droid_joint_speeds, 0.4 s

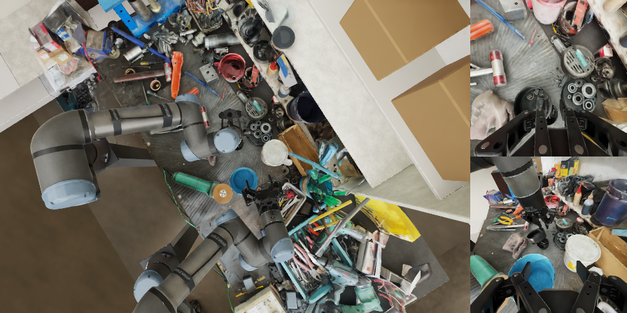R joints -82 -106 -115 -23 134 -52, 571 -174 185, 21 72 -66, 94 -33 -6, 87. L joints -107 -116 -96 -49 100 -79, 605 34 98, 20 12 -97, 88 -47 12, 30. Camera 537 -90 1261, 0 3 -100, 85 -53 -1

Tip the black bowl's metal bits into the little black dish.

[0.00, 0.00, 0.00, 0.00, 0.00, 0.00, 0.00, -0.21, -0.13, -0.01, 0.07, 0.63, -0.60, 0.67]
